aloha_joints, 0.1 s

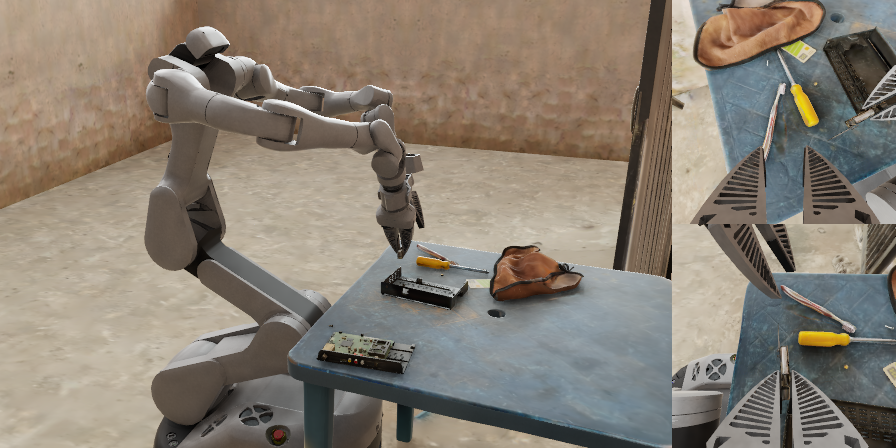R joints 14 -18 -101 -82 56 -45 33, 504 132 76, 1 44 -90, 100 -3 -1, 12. L joints 55 67 11 -116 -92 77 22, 500 291 87, 40 -17 -90, -41 -91 -1, 52. Camera 956 -1671 824, -32 88 -34, 94 34 0
[0.965, 1.169, 0.200, -2.028, -1.597, 1.336, 0.387, 0.43, 0.253, -0.314, -1.760, -1.433, 0.985, -0.785, 0.578, 0.10]

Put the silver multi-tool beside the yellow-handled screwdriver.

[0.753, 1.175, 0.382, -1.957, -1.459, 1.369, 0.231, 0.37, 0.245, -0.235, -1.789, -1.330, 0.931, -0.714, 0.646, 0.00]
